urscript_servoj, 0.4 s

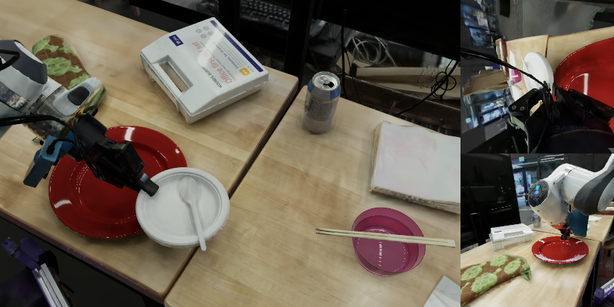R joints 36 -3 23 -146 -44 102 57, 304 174 77, 34 -74 -58, -27 52 -81, 16. Camera 142 -252 719, 39 48 -78, 78 -63 0
servoj([0.6220, -0.0534, 0.3961, -2.5534, -0.7626, 1.7859, 0.9982])
rq_move(208)

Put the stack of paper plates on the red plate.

servoj([0.6971, 0.0432, 0.4732, -2.4485, -0.7473, 1.7171, 1.0579])
rq_move(255)
